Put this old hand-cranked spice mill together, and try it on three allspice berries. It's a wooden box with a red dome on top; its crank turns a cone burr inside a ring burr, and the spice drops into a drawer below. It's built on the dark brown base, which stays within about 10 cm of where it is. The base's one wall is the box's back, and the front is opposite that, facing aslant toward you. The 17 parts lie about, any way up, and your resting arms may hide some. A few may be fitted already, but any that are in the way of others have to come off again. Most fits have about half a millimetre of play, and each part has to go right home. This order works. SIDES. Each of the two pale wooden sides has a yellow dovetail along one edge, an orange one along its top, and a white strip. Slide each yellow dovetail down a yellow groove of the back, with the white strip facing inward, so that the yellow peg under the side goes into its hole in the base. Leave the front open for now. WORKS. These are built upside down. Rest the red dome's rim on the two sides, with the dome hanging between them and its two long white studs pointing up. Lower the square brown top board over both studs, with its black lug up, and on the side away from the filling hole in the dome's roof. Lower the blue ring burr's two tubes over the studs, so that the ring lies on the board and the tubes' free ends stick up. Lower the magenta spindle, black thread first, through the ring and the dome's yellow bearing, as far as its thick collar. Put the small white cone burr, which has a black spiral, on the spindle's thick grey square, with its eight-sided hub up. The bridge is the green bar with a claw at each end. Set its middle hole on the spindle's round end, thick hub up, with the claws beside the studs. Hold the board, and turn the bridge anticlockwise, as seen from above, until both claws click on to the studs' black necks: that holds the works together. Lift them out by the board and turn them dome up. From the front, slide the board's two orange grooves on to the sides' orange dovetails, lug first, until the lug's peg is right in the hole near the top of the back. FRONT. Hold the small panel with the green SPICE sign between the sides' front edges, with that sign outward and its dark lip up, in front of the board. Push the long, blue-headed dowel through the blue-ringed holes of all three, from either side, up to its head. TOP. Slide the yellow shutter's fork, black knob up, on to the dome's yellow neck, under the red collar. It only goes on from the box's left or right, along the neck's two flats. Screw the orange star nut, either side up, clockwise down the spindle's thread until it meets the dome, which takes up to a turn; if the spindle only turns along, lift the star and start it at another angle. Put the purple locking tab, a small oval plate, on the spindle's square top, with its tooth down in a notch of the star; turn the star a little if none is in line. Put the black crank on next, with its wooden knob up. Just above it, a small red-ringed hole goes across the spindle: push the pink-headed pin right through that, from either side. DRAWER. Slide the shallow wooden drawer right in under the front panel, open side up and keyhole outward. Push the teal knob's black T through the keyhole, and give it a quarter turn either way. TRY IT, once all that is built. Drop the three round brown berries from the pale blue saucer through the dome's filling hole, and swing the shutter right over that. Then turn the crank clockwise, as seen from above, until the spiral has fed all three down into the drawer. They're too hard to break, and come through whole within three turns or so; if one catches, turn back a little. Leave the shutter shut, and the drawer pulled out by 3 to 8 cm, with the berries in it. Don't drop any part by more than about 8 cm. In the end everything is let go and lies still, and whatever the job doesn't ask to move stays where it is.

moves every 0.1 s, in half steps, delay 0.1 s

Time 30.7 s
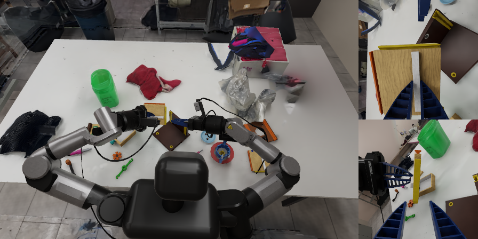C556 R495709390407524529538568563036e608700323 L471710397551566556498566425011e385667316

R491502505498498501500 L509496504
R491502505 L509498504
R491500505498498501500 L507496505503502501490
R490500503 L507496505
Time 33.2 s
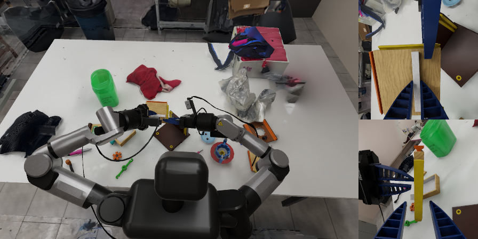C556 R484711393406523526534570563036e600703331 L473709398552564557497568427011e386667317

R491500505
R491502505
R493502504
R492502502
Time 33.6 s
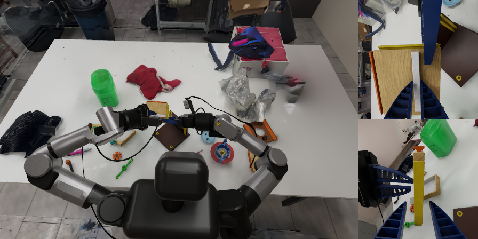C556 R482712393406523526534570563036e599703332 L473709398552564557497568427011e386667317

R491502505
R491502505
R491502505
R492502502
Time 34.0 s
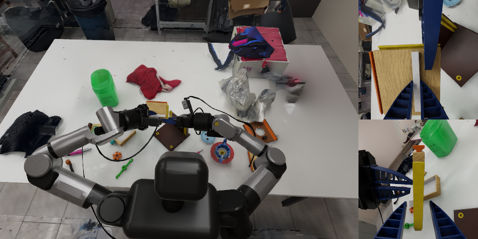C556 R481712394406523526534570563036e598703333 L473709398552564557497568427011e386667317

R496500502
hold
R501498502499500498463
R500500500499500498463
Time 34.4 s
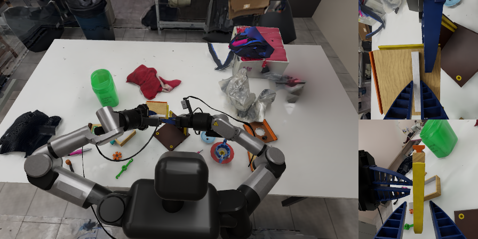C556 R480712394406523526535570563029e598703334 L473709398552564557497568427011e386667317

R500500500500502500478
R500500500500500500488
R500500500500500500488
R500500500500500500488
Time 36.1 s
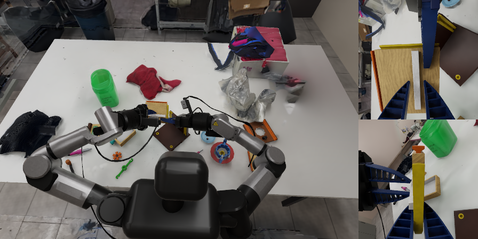C556 R480712394406524526535570563012e598702334 L473708397552564557496568427022e385667317

L472464469
L483478482
L494492494
hold
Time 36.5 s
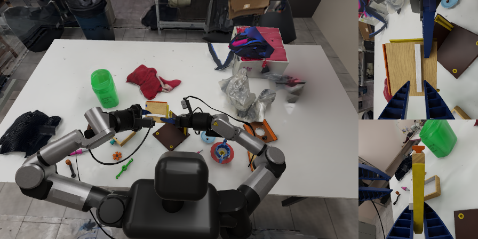C556 R480712394406524526535570563012e598702334 L468701392552563557497569427022e382667310

hold
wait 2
R504502503506496499490 L493492504494500497512
R509502504514492497490 L487484509486498491512
R511502508517490498490 L482476517485496490507
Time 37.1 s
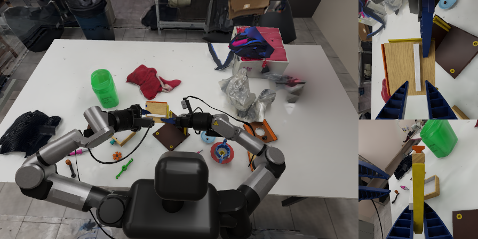C556 R481713394406524525534567566012e597703334 L467701392553565555498566425030e382667310

R508498507511494499490 L488484511490498494500
R511500508514492497490 L487484509485496490500
R514500506524486494490 L485482506478498484500
R511500508515490499490 L488486507487498489500
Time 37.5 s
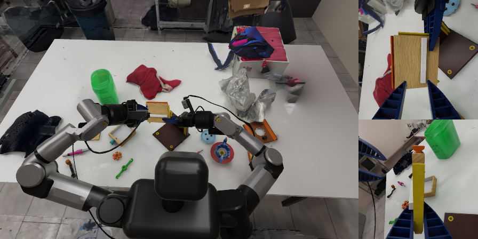C556 R483714395405524521531556577012e596706334 L464697393557566549503557418033e383667311

R512500505515490499490 L490490503487498489500
R514502506525486496490 L492490498480500483500
R517500507528484494490 L495490498476500481500
R516500505527484495490 L502496495478502480500
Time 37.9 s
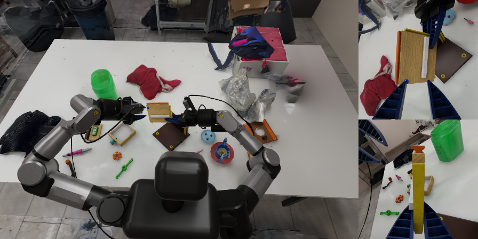C556 R486715396404525516525542587012e594709335 L462694393564566540509546412033e383667312

R515500503527484495490 L508502494478504480500
R515498503527482495490 L511506494477504478500
R514498501527484495490 L516510496481504481500
R512496501523488497490 L517512498483504484500
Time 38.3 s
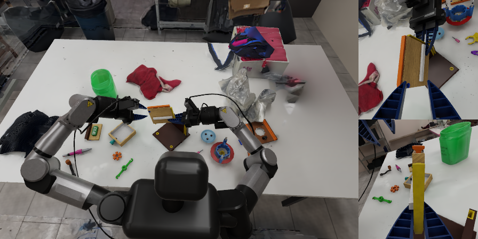C556 R489717397404527509515522596012e592710337 L464694391575560528511531405033e384668315

R508498498517490498490 L516510501486504487500
R506498499514492497490 L515510503490504490500
R506496499512492498490 L514510504491504491500
R505496497512492498490e491506505 L514508504491504491500
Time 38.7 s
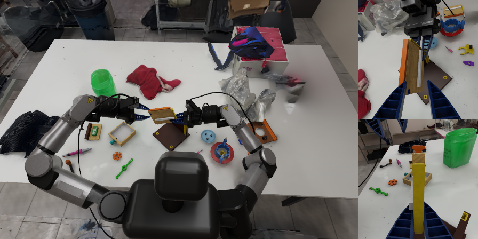C556 R491717397404529506509509599012e591710337 L468695391581555520510521403033e385669318

R504496498511494499490 L511508503494504492500
R504496498509494500490 L511508503494504492500
R504498500506496499490 L509506504494502494500
R502498499506496499490 L507506505495502496500
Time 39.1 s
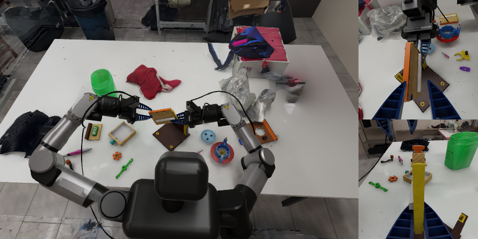C556 R492717396405530504505502600012e590711338 L470696391585551515508517402033e386670321

R501496497506496499490 L507504505
R501496497506496499490 L507506505496502497500
R502496499506496499490 L509504504495502496500
R502496499506496499490 L507504505495502496500
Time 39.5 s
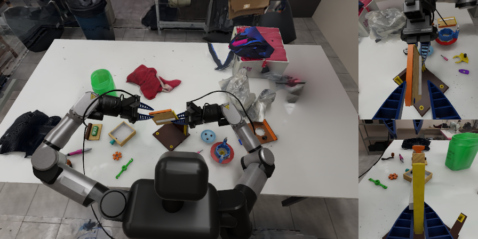C556 R493718396405531503502499600012e589711338 L472696391586549513507515401033e387671322

R502496499506496499490 L507504505
R501496497505496502490 L507504505496502497500
R501496497505496502490 L509504504495502496500
R503498496504496500490 L507504505495502496500
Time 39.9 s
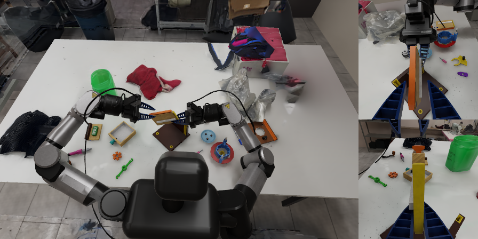C556 R493718396405531502500494600012e589711338 L474696392588547510505512401033e388672325

R504498498504498500490 L507502505
R502496499506498499490 L509502504498502496500
R502498499 L506502503
L502504504
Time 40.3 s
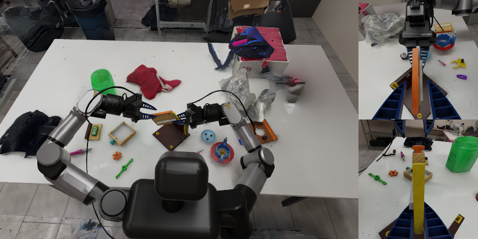C556 R494718396405532501498491600012e589711338 L475697392589545508504510401033e389672326

R501496497
R501496497
R502496499
hold
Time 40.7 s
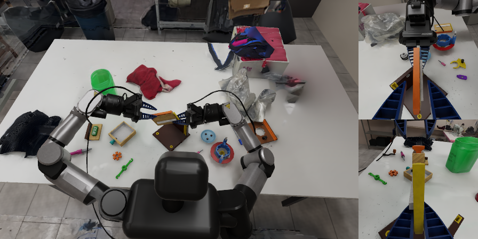C556 R494718395405532501498490599012e589711338 L475697393589545508504510401033e389673327

hold
hold
L512504501
L522510502500502500500
L527514499
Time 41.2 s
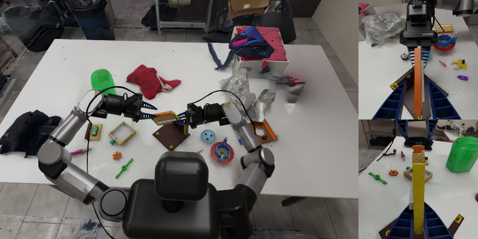C556 R494718395405532501498490599012e589710338 L476697393589545509504510401033e389673327

L523514501
L519514501
L517514502499502503500
L516514501
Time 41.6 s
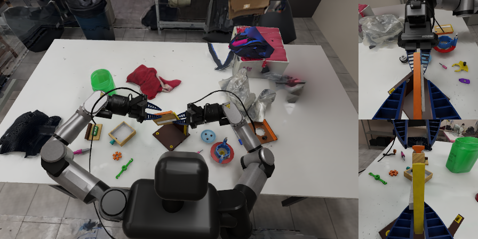C556 R494718395405532501498490599012e589710338 L481699393589545507503510401033e391673329

L514512501
L513510502
L513510500
L512510501
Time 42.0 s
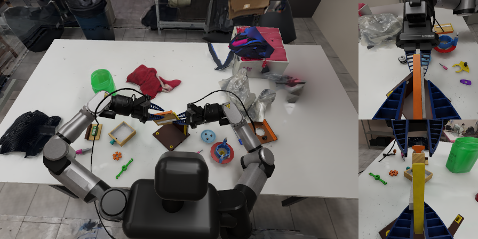C556 R494718395405532501498490599012e589710338 L484701394589545507502510401033e392673331

L512510501
L509508500
L506508499
L504508500
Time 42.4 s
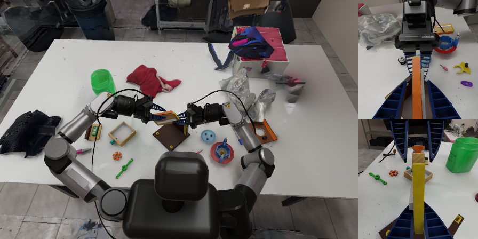C556 R494718395405532501498490599012e589710338 L486702394589545507502510401033e392674332

L507508501
L507508501
L509508500
L509508500
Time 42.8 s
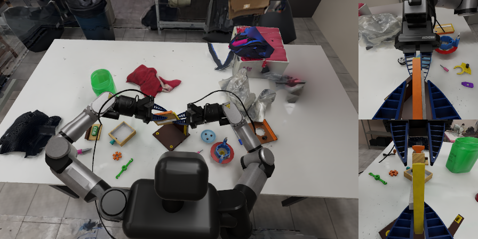C556 R494718395405532501498490599012e589710338 L488702394589545507502510401033e393674333

L508510498
L506508499
L507508501e507492505
L507508501499502503500
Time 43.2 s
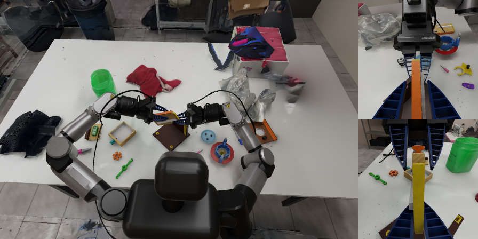C556 R494718395405532501498490599012e589710338 L489704394589545507502510401033e393674333

L506506499
L503504501
hold
L500502500500498500466
